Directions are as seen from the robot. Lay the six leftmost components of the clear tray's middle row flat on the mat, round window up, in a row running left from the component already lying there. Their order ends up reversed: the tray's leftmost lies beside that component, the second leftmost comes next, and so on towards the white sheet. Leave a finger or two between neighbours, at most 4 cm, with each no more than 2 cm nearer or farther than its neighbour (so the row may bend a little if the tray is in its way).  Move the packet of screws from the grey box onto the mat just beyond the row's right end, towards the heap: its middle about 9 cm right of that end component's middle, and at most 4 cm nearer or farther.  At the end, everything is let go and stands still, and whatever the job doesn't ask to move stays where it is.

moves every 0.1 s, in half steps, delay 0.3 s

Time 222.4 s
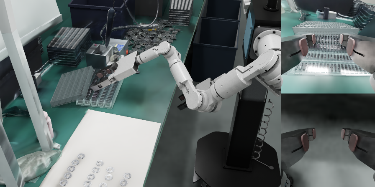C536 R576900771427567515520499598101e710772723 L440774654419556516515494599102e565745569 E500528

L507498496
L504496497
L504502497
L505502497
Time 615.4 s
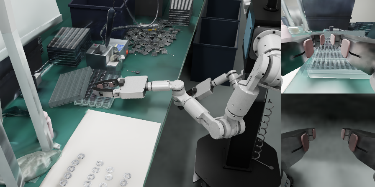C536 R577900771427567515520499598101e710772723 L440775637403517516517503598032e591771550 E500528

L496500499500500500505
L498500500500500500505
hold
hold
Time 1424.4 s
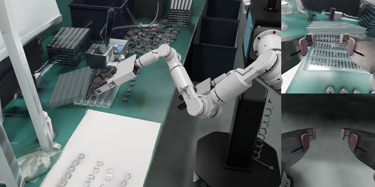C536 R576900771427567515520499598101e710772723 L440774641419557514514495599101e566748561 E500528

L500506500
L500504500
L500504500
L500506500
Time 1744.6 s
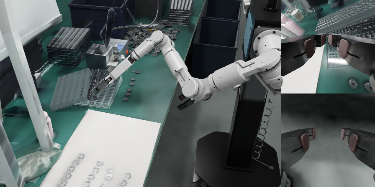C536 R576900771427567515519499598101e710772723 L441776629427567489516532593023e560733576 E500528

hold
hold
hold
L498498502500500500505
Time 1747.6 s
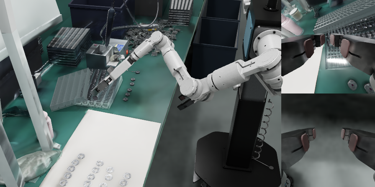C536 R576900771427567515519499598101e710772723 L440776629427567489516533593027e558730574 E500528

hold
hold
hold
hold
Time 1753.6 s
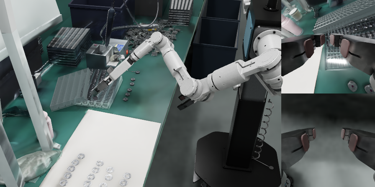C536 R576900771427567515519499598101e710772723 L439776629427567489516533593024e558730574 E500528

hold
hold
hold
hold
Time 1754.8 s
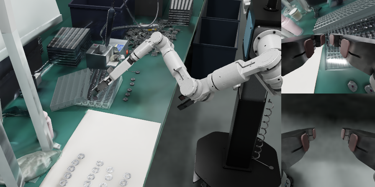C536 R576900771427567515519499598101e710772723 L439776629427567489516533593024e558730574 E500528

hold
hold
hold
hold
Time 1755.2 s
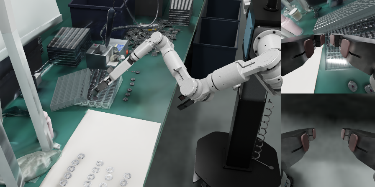C536 R576900771427567515519499598101e710772723 L439776629427567489516533593030e558730574 E500528

hold
hold
hold
hold
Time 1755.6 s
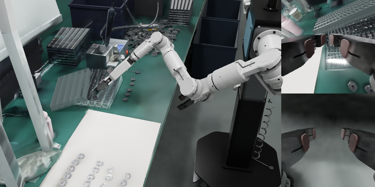C536 R576900771427567515519499598101e710772723 L439776629427567489516533593025e558730574 E500528

hold
hold
hold
hold
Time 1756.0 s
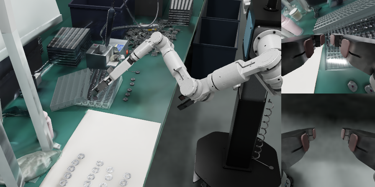C536 R576900771427567515519499598101e710772723 L439776629427567489516533593029e558730574 E500528

hold
hold
hold
hold
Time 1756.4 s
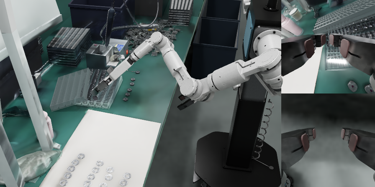C536 R576900771427567515519499598101e710772723 L439776629427567489516533593030e558730574 E500528

hold
hold
L502502500
L502504500
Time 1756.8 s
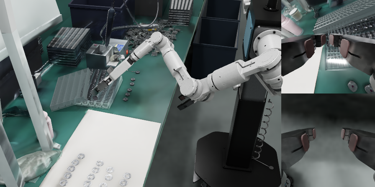C536 R576900771427567515519499598101e710772723 L439776629427567489516533593023e558730574 E500528

L502502500
L502502500
L500504500
L500504500
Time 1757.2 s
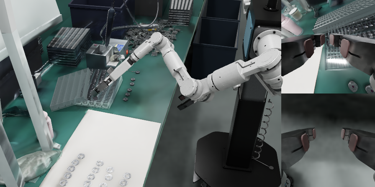C536 R576900771427567515519499598101e710772723 L439777629427567489515533593024e558731574 E500528

L502504500
hold
hold
hold
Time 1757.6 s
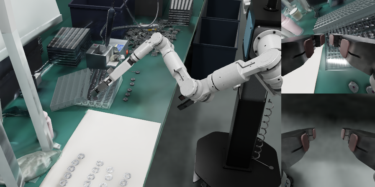C536 R576900771427567515519499598101e710772723 L439777629426567488515533593028e558731574 E500528

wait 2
L500498500
L502496502
L502494502
L500492500
L500492502
L501494504
L500496502
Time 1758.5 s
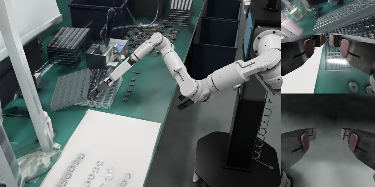C536 R576900771427567515519499598101e710772723 L439777628426567488515533593028e558731574 E500528

L501498504
L499498504500500500496
hold
hold
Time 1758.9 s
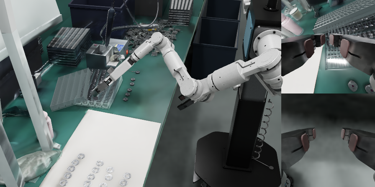C536 R576900771427567515519499598101e710772723 L440777629427567488515533593027e558731574 E500528

hold
hold
hold
hold
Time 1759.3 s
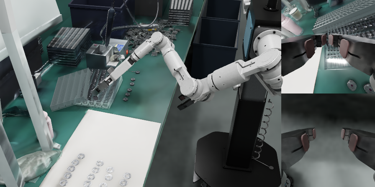C536 R576900771427567515519499598101e710772723 L440776629427567488515533593021e558730574 E500528

hold
hold
hold
hold
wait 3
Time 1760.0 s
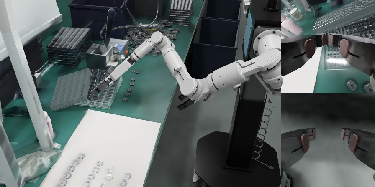C536 R576900771427567515519499598101e710772723 L440776630427567488515533593022e558730574 E500528

L502498498
L501498496
L501498496
L502502498
L500506500500500500505
L500504500500500500505
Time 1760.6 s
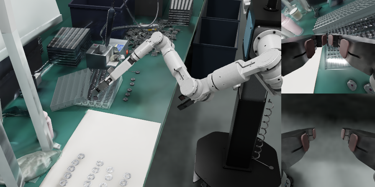C536 R576900771427567515519499598101e710772723 L440776629427567488515533593020e558730574 E500528

L500504500
L500506498
L500506498
L502506500
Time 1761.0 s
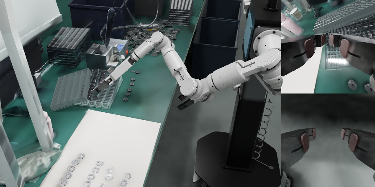C536 R576900771427567515519499598101e710772723 L440776629427567488515533593023e558731574 E500528

L502506500
hold
L500504500
L500506500
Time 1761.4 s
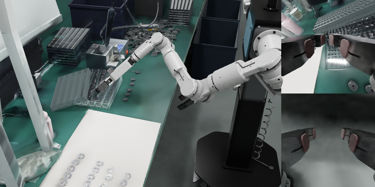C536 R576900771427567515519499598101e710772723 L440777629426567488515533593023e558731574 E500528

L500506500
hold
hold
hold
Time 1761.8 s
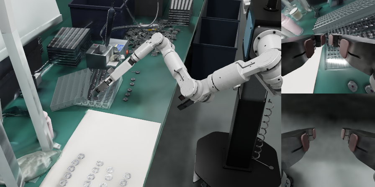C536 R576900771427567515519499598101e710772723 L440777629426566489515532593024e558731573 E500528

hold
L502502498504500499500
L502502498508500498500
L502504498508500498500
L500502500510500498500
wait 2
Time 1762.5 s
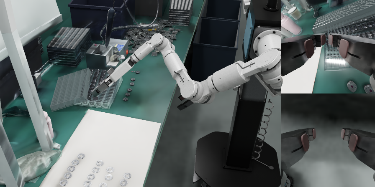C536 R576900771427567515519499598101e710772723 L440777629426567492515528595024e558733571 E500528

hold
hold
hold
L502500498
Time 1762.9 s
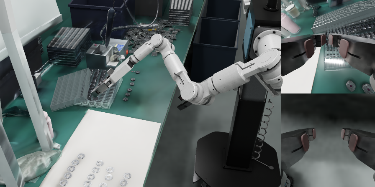C536 R576900771427567515519499598101e710772723 L440778629427568494515525595024e559734570 E500528

L501500496504500499500
L499500496506500499500
L500500498506500499500
hold
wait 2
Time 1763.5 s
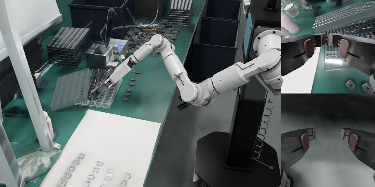C536 R576900771427567515519499598101e710772723 L440777629427568496516523596024e558735569 E500528

hold
L502502500
L502500500496500501500
L500500500494500501496
L500500502
hold
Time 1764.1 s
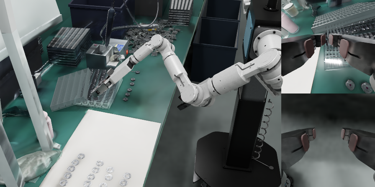C536 R576900771427567515519499598101e710772723 L440778629427568495516524596021e559735568 E500528

L502498500
hold
hold
hold
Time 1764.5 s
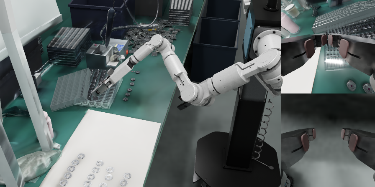C536 R576900771427567515520499598101e710772723 L440778629427568494516525596019e558734569 E500528

hold
L500500500498500500508
L498498502498500500508
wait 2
L500502500
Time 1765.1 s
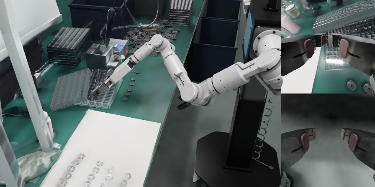C536 R576900771427567515519499598101e710772723 L440777629427568494516525595024e559734569 E500528

L500504500
hold
L500504500
L500506500
L502504500
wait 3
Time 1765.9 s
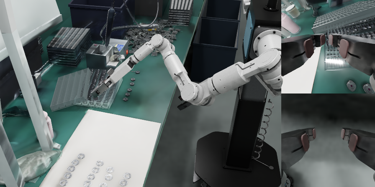C536 R576900771427567515519499598101e710772723 L440778629427568494516525595025e559734569 E500528

L500498500
L500496498
L502490500
L500482500
L498478500
L500476500
L500474500
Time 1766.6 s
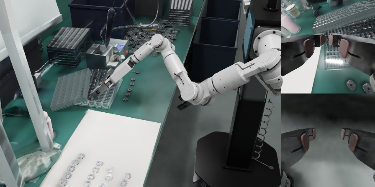C536 R576900771427567515519499598101e710772723 L440777628427568493515526595026e558733570 E500528

L498474500
L498482500509502513506
L496490499515506526505
L499502496516508529500
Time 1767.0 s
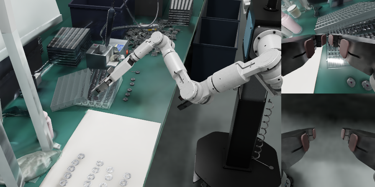C536 R576900771427567515519499598101e710772723 L440774628428569493515526595024e559735567 E500528

L503508493516506527500
L500506492516506527500
L500506492515506525500e567580439
L500512490514506528505e578578452
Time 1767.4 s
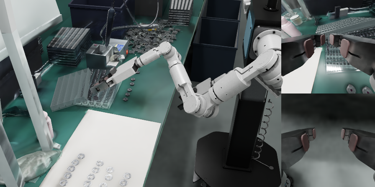C536 R577900771427567516520499598101e710772723 L439770629413549506516516597023e566750555 E500528

L503514493512504528500
L503516493507502525500
L502516498504500522500
L502514498504500520500e549534500
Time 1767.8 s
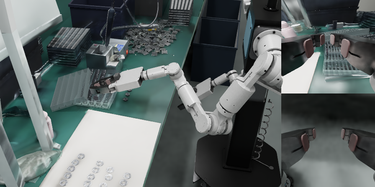C536 R577900771427567515520499598101e710772723 L439770629406530514517509598029e577762545 E500528

L502510498502500510505e540526508
L501508496
L500504500
L498504500500500502500
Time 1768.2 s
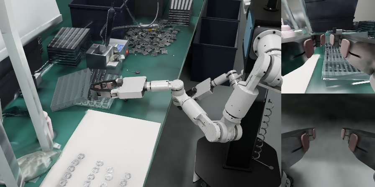C536 R576900771427567515520499598101e710772723 L439773628403517515516508598031e585768541 E500528

L498504500
L500504498e513508506
L500504500e514508507
L500506500500500502500
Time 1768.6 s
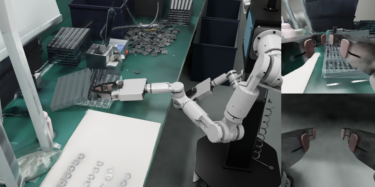C536 R576900771427567515519499598101e710772723 L439773628402516514516508598026e588769542 E500528

L498504500
L498504498
L500504498
hold
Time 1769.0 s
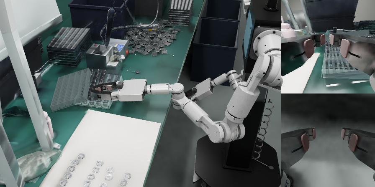C536 R576900771427567515519499598101e710772723 L438774628402515515516509598024e589770542 E500528

hold
hold
hold
hold
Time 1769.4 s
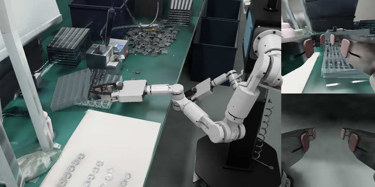C536 R576900771427567515519499598101e710772723 L439775628402515515516508598028e589770542 E500528

hold
hold
hold
hold
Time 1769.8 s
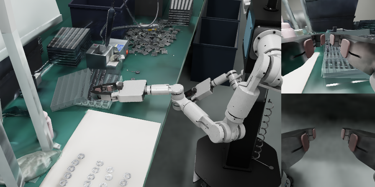C536 R576900771427567515519499598101e710772723 L439775628402515515516508598031e589770542 E500528

hold
hold
hold
hold
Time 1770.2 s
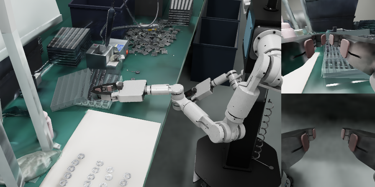C536 R576900771427567515519499598101e710772723 L438775628402515515516508598025e589770542 E500528

hold
hold
hold
hold
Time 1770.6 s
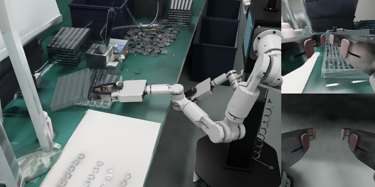C536 R576900771427567515519499598101e710772723 L438775628402515515516508598024e589770542 E500528

hold
hold
hold
hold
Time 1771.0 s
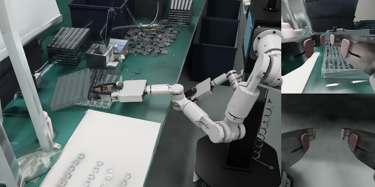C536 R576900771427567515519499598101e710772723 L438775628402515515516508598030e589770542 E500528

hold
hold
hold
hold
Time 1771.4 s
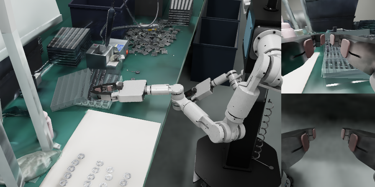C536 R576900771427567515519499598101e710772723 L438775628402515515516508598031e589770542 E500528

hold
hold
hold
hold
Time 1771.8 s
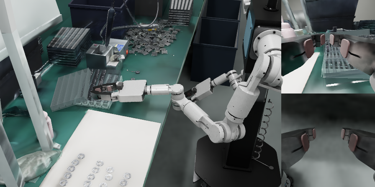C536 R576900771427567515519499598101e710772723 L438775628402515515516508598024e589770542 E500528

hold
hold
hold
hold
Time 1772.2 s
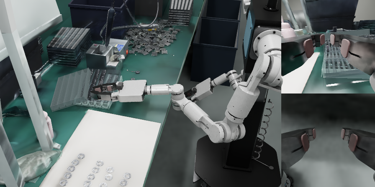C536 R576900771427567515519499598101e710772723 L438775628402515515516508598031e589770542 E500528

hold
hold
hold
hold
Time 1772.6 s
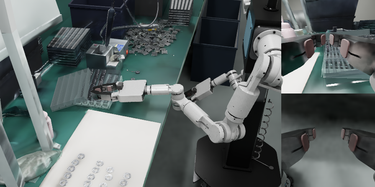C536 R576900771427567515519499598101e710772723 L438774628402515515516508598031e589770542 E500528

hold
hold
hold
hold
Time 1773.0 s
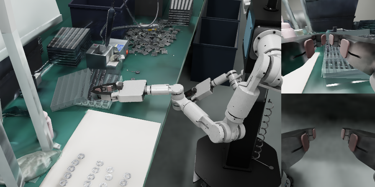C536 R576900771427567515519499598101e710772723 L438774628402515515516508598027e589770542 E500528

hold
hold
hold
hold
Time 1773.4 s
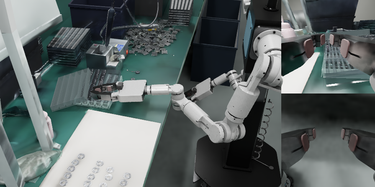C536 R576900771427567515519499598101e710772723 L438774628402515515516508598024e589770542 E500528

hold
hold
hold
hold
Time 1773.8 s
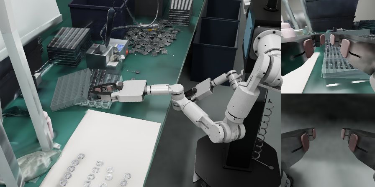C536 R576900771427567515519499598101e710772723 L438774628402515515516508598025e589770542 E500528

L500502500
L498502500
L498504500
L500506500
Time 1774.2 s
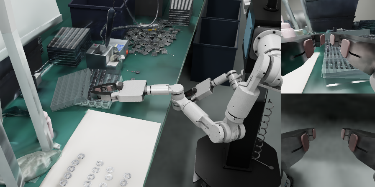C536 R576900771427567515519499598101e710772723 L438775628402515515516508598031e589770542 E500528

L500504502
L500504500
L500506500
L500506500
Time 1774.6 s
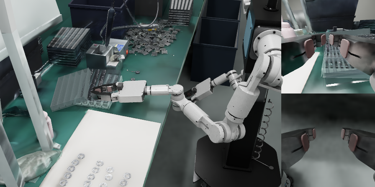C536 R576900771427567515519499598101e710772723 L438775628402515514516509598025e589770542 E500528

L500506500
L500506500
L500504500
Le509504504
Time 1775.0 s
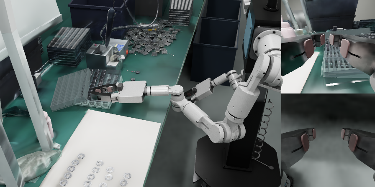C536 R576900771427567515519499598101e710772723 L438776628402514515516509598028e589770542 E500528

Le507504505
hold
hold
hold
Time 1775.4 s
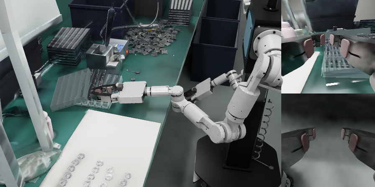C536 R576900771427567515519499598101e710772723 L438776628402514514516508598028e590770542 E500528

L500496498
L500492498
L500490500
L500488500
L502490500
L502492500
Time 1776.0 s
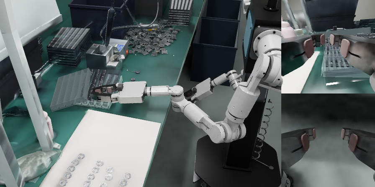C536 R576900771427567515519499598101e710772723 L438776628402515515516509598028e590770543 E500528

L504496501
L506500501
L506500501
L504500501
